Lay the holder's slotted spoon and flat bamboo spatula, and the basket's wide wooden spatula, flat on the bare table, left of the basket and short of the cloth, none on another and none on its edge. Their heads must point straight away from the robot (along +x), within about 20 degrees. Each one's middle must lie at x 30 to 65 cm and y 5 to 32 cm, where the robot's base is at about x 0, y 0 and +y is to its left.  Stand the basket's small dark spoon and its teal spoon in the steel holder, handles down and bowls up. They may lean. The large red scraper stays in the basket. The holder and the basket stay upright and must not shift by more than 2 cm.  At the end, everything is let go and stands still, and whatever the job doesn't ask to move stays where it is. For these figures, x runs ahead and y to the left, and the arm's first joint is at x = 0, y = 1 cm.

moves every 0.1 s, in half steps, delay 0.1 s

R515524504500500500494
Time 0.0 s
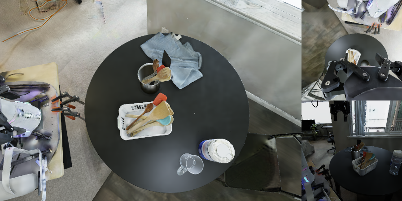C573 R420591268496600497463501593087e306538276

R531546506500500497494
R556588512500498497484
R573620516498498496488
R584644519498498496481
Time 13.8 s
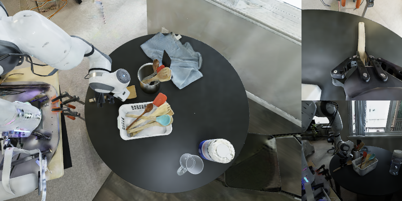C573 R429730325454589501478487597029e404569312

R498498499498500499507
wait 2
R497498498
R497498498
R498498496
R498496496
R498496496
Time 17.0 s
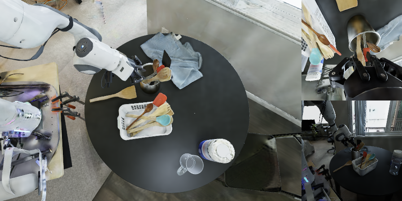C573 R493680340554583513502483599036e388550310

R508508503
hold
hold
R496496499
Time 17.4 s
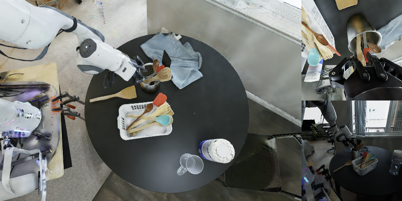C573 R494681340554583513502483599036e390552310

R494496498
R494496498
R494496498
R494496498
R494496498
R494496498
R494496498
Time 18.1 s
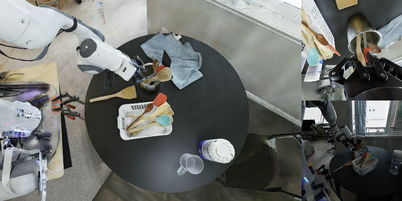C573 R494681340554583513502483599036e390553311

R509518504
R524540508
R542566514
R560590521
R566594523
R567592521
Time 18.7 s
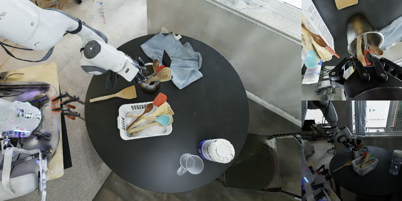C573 R497688342553584513502484599036e394557313

R561576516
R554560511
R542542507
R531528506
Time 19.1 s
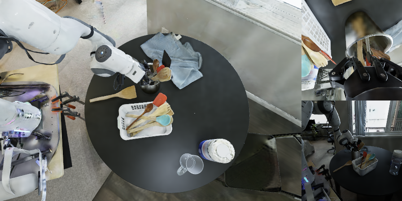C573 R503696343553584512502484599036e400565315

R524518505
R519514505
R518514503
R515516504
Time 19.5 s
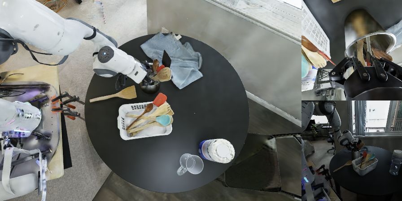C573 R504697343553584512501484599036e401567315

R512516501
R509512502
R506506502
R502500504
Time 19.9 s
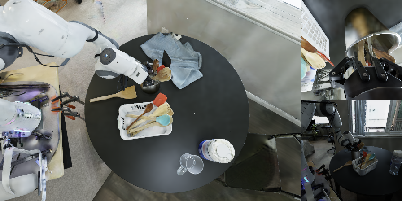C573 R506699343553584513501484599036e403568314

R499496504
R498496503
R497496500
R497498498
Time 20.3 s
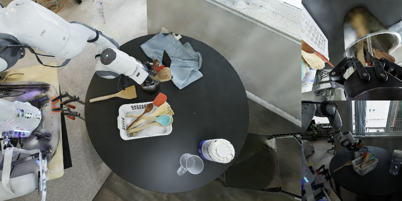C573 R506699344554583513502483599036e403569314

R497498498
R497498498
R497498498
R497498498
R497498498
R497498498500500500464
R497498498500500500464
R497498498500500500468
